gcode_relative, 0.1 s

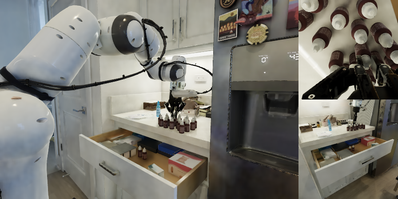R 735 -173 67, 15 10 -98, -60 80 -1, 19. Camera -183 -369 278, 93 36 -12, 36 -93 0

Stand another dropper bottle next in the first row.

G91 G1 X-0.7 Y0.5 Z12.2 A0.0 B0.0 C-1.0 S0.0
